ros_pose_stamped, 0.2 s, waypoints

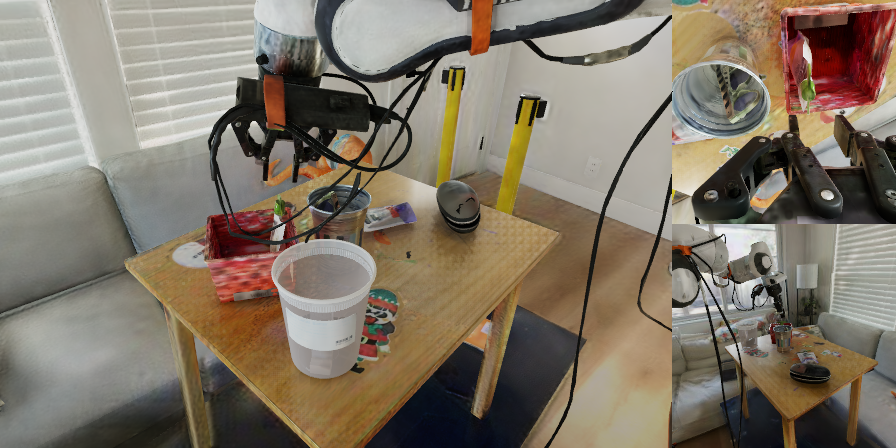R 720 166 175, 28 -12 -95, 72 68 13, 38. Camera 328 590 435, 49 -70 -52, -82 -57 0
pose: {position: {x: 0.7205, y: 0.1656, z: 0.1745}, orientation: {x: 0.400, y: 0.904, z: 0.003, w: 0.155}}
gripper: {position: 0.0382}

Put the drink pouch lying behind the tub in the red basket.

pose: {position: {x: 0.7002, y: 0.1333, z: 0.1892}, orientation: {x: 0.501, y: 0.859, z: 0.030, w: 0.106}}
gripper: {position: 0.0383}
